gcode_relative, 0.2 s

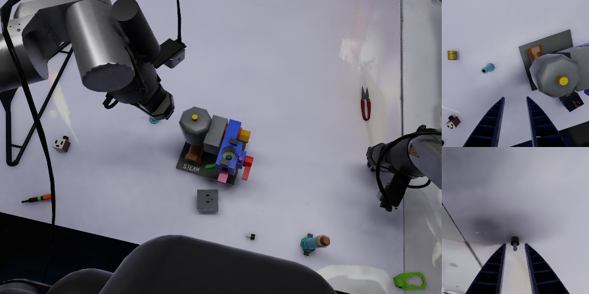R 454 -362 28, 17 -3 -98, 15 99 0, 28. L 409 184 188, 17 -7 -98, -36 -93 1, 33. Camera 127 -17 776, 36 8 -93, 22 -98 0

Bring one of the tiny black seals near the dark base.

T1 G91 G1 X1.1 Y0.4 Z-6.4 A0.0 B0.0 C0.0 S28.9
T2 G91 G1 X8.3 Y22.3 Z-14.6 A-0.8 B-1.0 C-4.0 S34.1
